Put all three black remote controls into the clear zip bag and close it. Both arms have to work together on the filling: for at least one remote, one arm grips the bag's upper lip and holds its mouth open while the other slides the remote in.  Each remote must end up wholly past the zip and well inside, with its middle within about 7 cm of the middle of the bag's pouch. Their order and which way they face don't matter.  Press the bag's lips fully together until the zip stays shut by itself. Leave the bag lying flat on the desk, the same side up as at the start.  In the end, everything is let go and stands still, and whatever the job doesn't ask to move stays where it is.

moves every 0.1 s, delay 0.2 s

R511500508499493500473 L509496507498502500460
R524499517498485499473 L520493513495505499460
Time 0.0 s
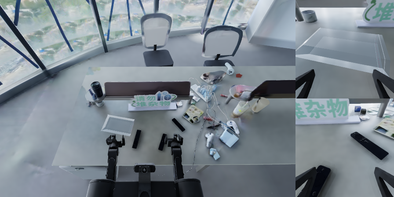C551 R550785378499537593600501500099e565781259 L433785377497537593600501503099e425781257

R544499524498485495484 L526486521496507499460
R551499526497486495500 L530484523497508500463
R540503523496485496500 L530490521495507500479
R540505523496485496500 L531493520495507499492
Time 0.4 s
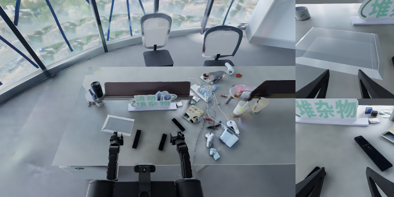C551 R557783384475538589597503525071e580776265 L439782382503544590600501496036e425781264

R539505523496485497500 L531498521495508499500
R537506521496487496500 L529502518494507500500
R528508515497492497500 L521503514495505500500
R521513510497496498500 L519503510497504499500
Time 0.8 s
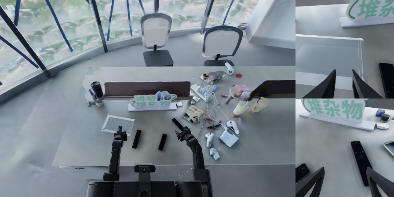C551 R568783391456541580588501548071e596767275 L448780388509551585599502488026e426781274

R515516507497496499500 L515504508497503499500
R515514508497497498500 L515505507497503499500
R517510508498499497500 L514503507498503499500
R514508506498499498500 L512503506499503499500
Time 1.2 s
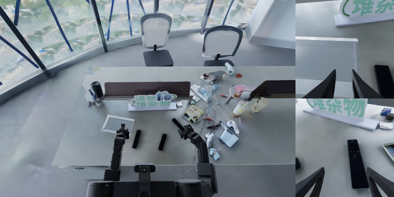C551 R572786394450542576584502554071e601761282 L451781391512554583599502485026e427781279

R512509504498498498500 L511503506
R513507505 L511503505498502499500
R514507505498499497500 L512502505498502499500
R513506505499499497500 L511501506
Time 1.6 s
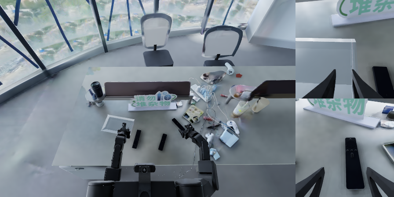C551 R574789396448542574583502556071e603759285 L453781392513556582599502483026e428780281

R511505504 L510502504
R509503502 L509502503
R507501501 L507502502
R506501501 L507502502
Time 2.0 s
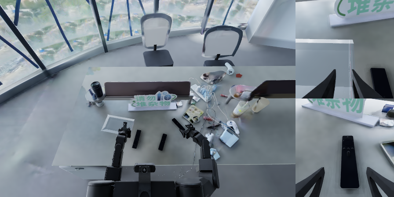C551 R575790397448543574582502557071e604758287 L455781393514556582598501482026e428780282

R506501501 L507502502
R506501501 L507502502
R506500501 L505501502
R504499501 L502500501
L501500501
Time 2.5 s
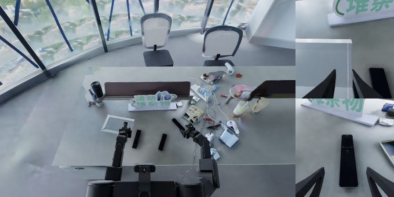C551 R577790397448544574582501557071e604758287 L456782394515556581598501482026e429780283

hold
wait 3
R500509501 L502506500500501500500
R499517503 L503512501
R498523503 L503518501498502500500
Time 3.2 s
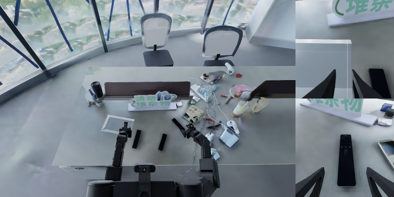C551 R577791397449544574582499557071e604757288 L456782394515555582598501481026e429780283

R496524503 L503521500
R494515502 L501514499
R491508500498499503500 L499508498
R490502500 L499503498
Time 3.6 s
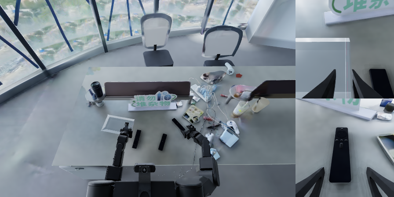C551 R580798398450546574583498556071e604756290 L458787395516556581598501480026e429780283

R492501502 L499503498
R492501501501500502460 L499503498500500500473
R492501501501500502460 L499503498500500500473
R492501500500499502460 L499503497499500500486
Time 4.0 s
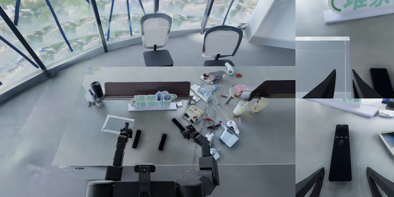C551 R579798398449546573582499557059e604756290 L458787395516556581598501480014e429780283

R495501499500500501462 L499503498
R498501500500500500465 L499502498
R497500499500500501465 L499502498
R498500499500500500465 L499502498
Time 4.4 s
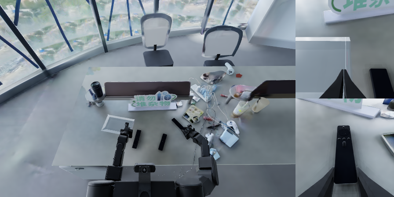C551 R578798399449545573582500557036e603757291 L458787395516556581598501480001e429780283

R492486498500498500490 L499502498
R487472498500496500490
R484464497502495500490
R478472497503493500490 L499492501500500498500
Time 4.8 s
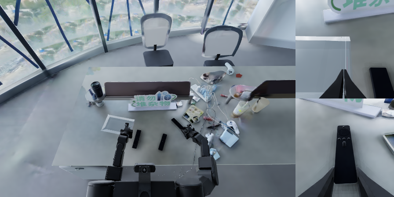C551 R575796398447547571581502559036e603757291 L458788395517557581598501479001e429780283

R469485494502490499490 L498485501499500497500
R463495492501489499490 L496478502500499497500
R470495495501491501490 L496477504503499497500
R471494495501492500490 L494480507504499498500
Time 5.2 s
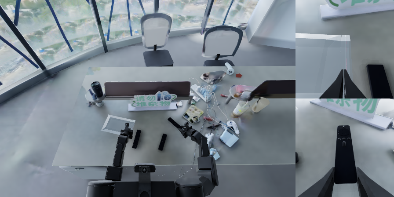C551 R565790396440547565574501567036e602758291 L459788393520560577598497478001e429780283

R471493496501491499490 L495486507503499500500
R461490496502488500490 L496487507503499500500
R470490500502491500490 L496487506503499500500
R473489500503492500490 L496488506503499500500
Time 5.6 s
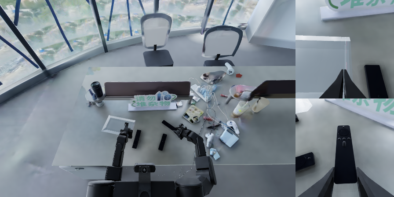C551 R553791392432548556565502576036e600759292 L459786393520559578597495478001e429780283

R471490499502491499490 L497490505
R461491497502489499490 L498494503
R469490500503492500490 L499497501
R472490499502492500490 L499498501
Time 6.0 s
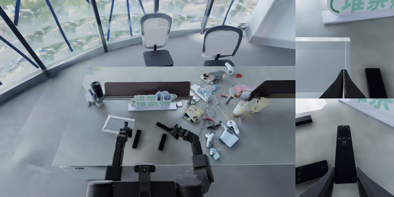C551 R541791391426548547555502583036e597760296 L458784394520557579598495479001e429780284

R472492498502491499490
R462492498502490499490
R472493500502493500490
R474494499502492499490
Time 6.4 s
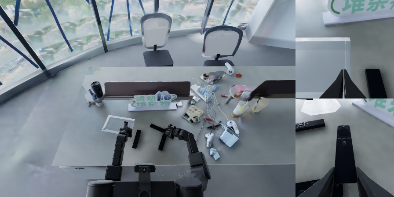C551 R529789389421548539545502589036e593761300 L458783394520557580598495479001e429780284

R473494499501491498490
R466494499501491499490
R473496500501494500490
R481500499500495499490
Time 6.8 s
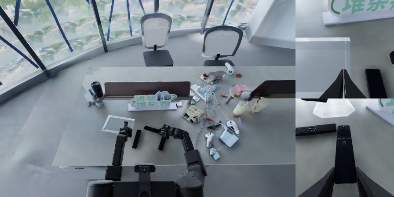C551 R516788387417548530534501594036e588761305 L458783395520557580598495479001e429780284

R487501501500495498490
R485499502500495499490
R487498502500497500490
R491500502500498499490
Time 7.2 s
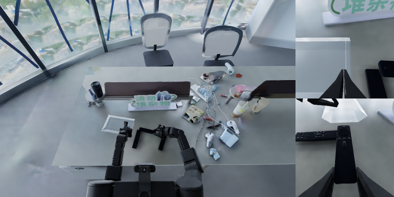C551 R508788385415548523527501596036e584761309 L458783395520557580598495479001e429780284

R494500502500498499490
R495499503501498499490
R495499503501498499490
R495499502
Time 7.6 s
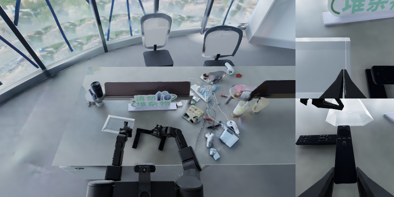C551 R504788385415548520523501597036e581761311 L458783395520557580598495479001e429780284

R495500502500498499490
R497499503
R501499505
R503499504
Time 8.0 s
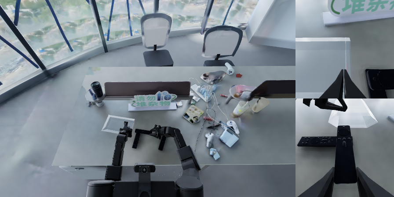C551 R501788384414548517520501598036e580761312 L458783395520557580598495479001e429780284

R504500504
R503500504
R503500504
R503499503
R502500502
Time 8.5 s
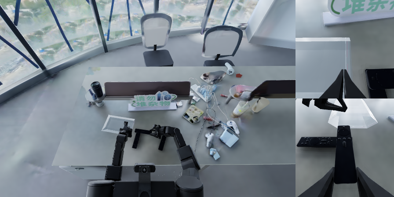C551 R501788385414548518521501598036e579761313 L458783395520557580598495479001e429780284

R502501501
R502501500
hold
hold
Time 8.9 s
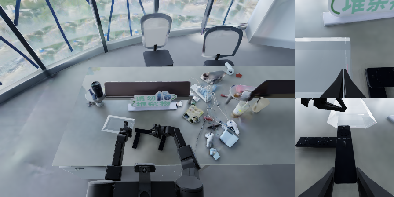C551 R502788385414548518521501598036e578761313 L458783395520557580598495479001e429780284

hold
R486500503500501500490
R471500505500502500490
R464498504
R458498502
R462503507
R467504506500501501490
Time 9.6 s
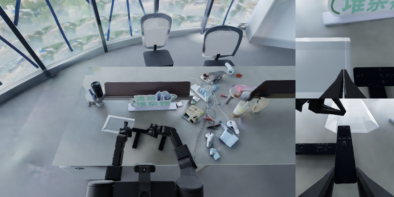C551 R491788387415549519522500597036e572762315 L458783395520557580598495479001e429780284

R465505505
R464506505
R466506505
R464503505
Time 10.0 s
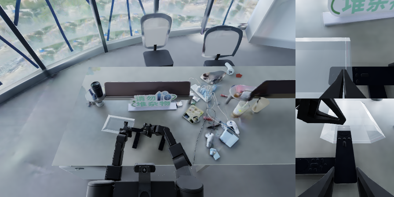C551 R479791390415549521524499597036e564762319 L458783395520557580598495479001e429780284

R463505506
R466505505
R464505504
R464506506
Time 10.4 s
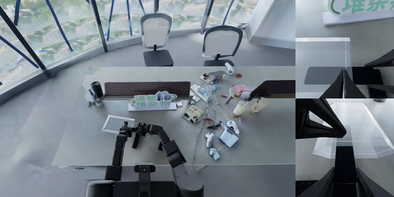C551 R466792392415548521523500597036e554759325 L458783395520557580598495479001e429780284

R467506504
R479503500
R493503499
R498501499499500500514 L503500499
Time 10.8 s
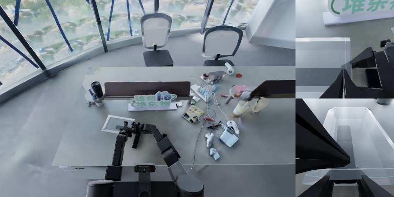C551 R455793394415549520523500597036e546756329 L457783395519557580598496479001e429780284

R498500499499500500511 L503500499
R497499500500500501510 L503500500
R497498500 L502500500
R498500499
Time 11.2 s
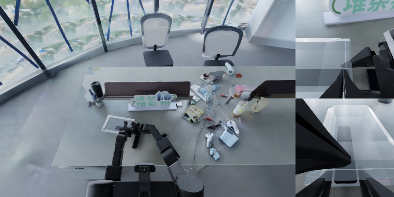C551 R456794394415548520523500597045e545756329 L457783395520557580598496479001e429780284

R498500499
hold
R505501498500499500500
R513503496
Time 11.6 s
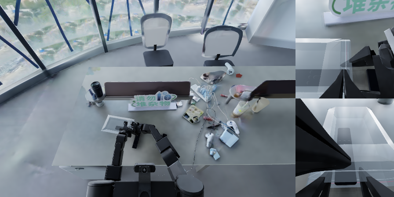C551 R455794394415548520523500597045e546756329 L457783395520557580598496479001e429780284

R520504496500498500500
R524504496e522499499
R520505499e518499499
R513506498501499497500
R504502498501499499469
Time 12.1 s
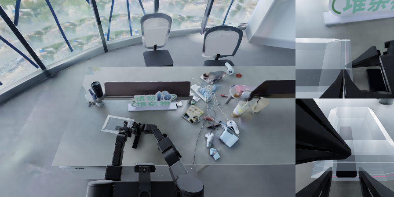C551 R460794393414548518521501598045e548756329 L457783395520557580598496479001e429780284

R503501498501499499469
R504502498500500499481
R504501498
R502499499
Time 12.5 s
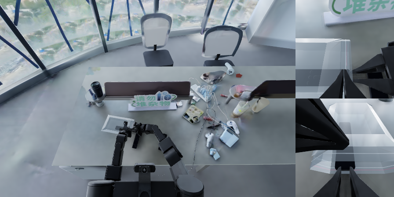C551 R461795393415549518521501598012e550755329 L457783395520557580598496479001e429780284

R503501499
R504503499
R503503499
R492503501
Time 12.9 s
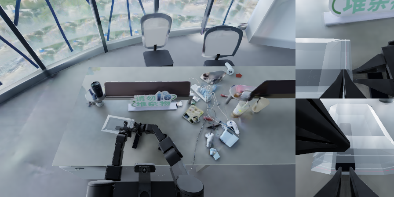C551 R461794393415549518521500598013e550755329 L457783395520557580598496479001e429780284

R481502503
R474503505
R467500505
R477496505
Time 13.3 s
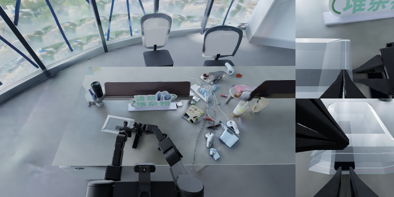C551 R458796393415549518522501598013e548755330 L457783395520557580598496479001e429780284

R490498503
R496501501
R496500501
R511498501500505500500
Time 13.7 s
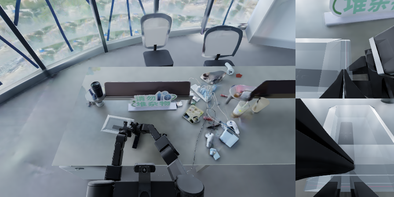C551 R453795394414548518521501598013e544754331 L457783395519557580598496479001e429780284

R526495500501510500500
R535489496501513504500
R542491493501514503540
R538484489502514503540
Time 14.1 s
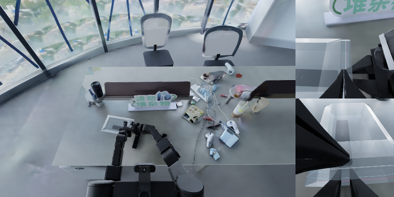C551 R460796394418551527532501595013e548759325 L457783395519557580598496479001e429780284

R531478486503513504540
R525478479504515504540e519526453
R524481473503517503538e513526447
R514485473502510503522
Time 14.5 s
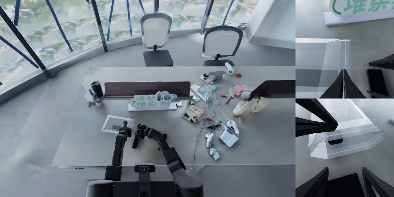C551 R474793391426551545552500585073e557770309 L457783395519557580598496479001e429780284

R512484474503512503507
R518484477503519501500
R512483467503520504500
R501486463502518504500
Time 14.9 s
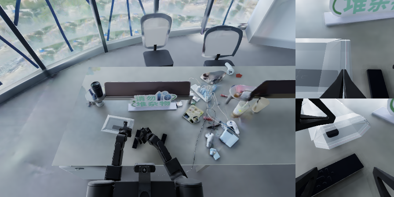C551 R482790382438550561570499572094e557778292 L457783395519557580598496479001e429780284

R494484469502518505500
R493484472503519504500
R487491472502519504500e469504465
R481495472501518504500e469502471
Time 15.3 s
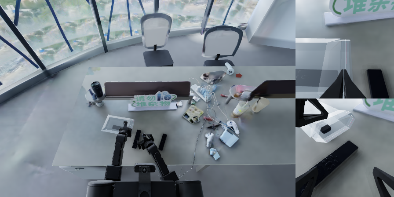C551 R485788372459548578588497548094e549783273 L457783395519557580598496479001e429780284

R479498477501515502500
R479501482500513504500
R482507485498510502500e479498493
R489511489497506500500e498500506
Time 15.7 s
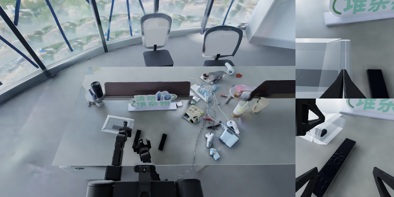C551 R480785364478543587597500525094e538783264 L457783395519557580598496479001e429780284

R489509493499503499500
R495507498500505499500
R495506499500506499500e496499511
R490505497499506501500e496499514
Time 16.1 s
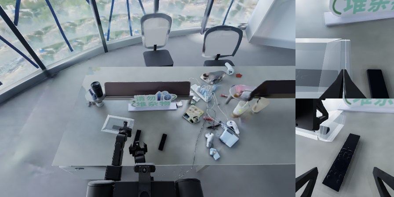C551 R477789361486545588599500515094e533783263 L457783395519557580598496479001e429780284

R487504498501504499500
R492506499500505499500
R492506498499503500500e498499514
R494502499e503500514
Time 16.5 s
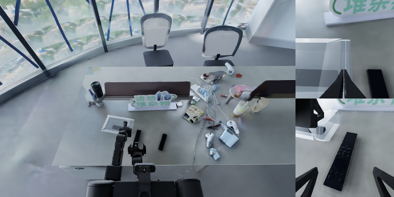C551 R475790360494545589600500506094e531783266 L457783395519557580598496479001e429780284

R495500502
R505503503
R505504502
R505504502
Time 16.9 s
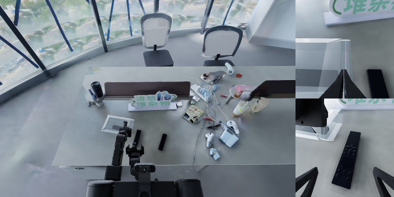C551 R471789359494545589600502506094e529782269 L457783395519557580598496479001e429780284

R504502502
R502501502
R502500502
hold
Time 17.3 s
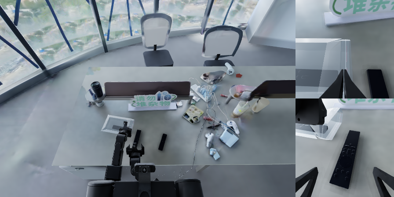C551 R472790359494545589600501506094e530782269 L457783395519557580598496479001e429780284

hold
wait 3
R500505503
R500511506
R500516508499501500500e506499518
